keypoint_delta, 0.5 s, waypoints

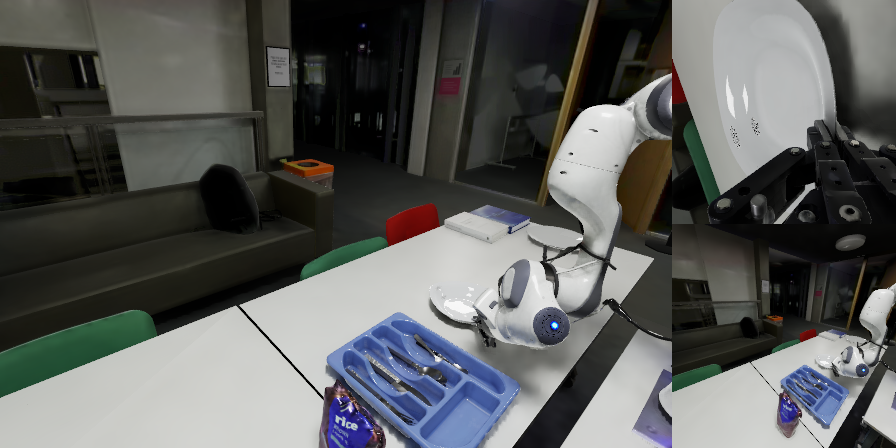R 416 622 798, -1 60 80, 0 80 -60, 5. Camera 654, 1 38 92, 100 -3 0

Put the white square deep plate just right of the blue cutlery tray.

R502501498499482513499515488
